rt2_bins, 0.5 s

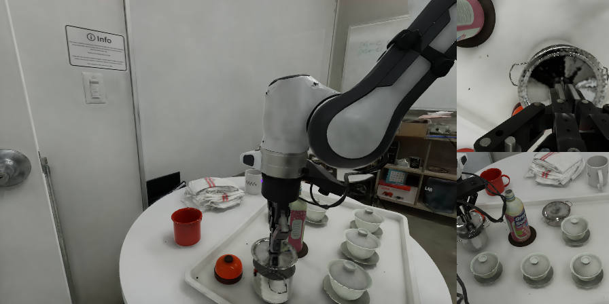R 605 227 120, 0 0 -100, -63 77 0, 3. Camera 425 611 435, 61 -75 -26, -77 -64 2

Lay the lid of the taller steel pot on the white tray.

0 120 130 128 128 128 133 255
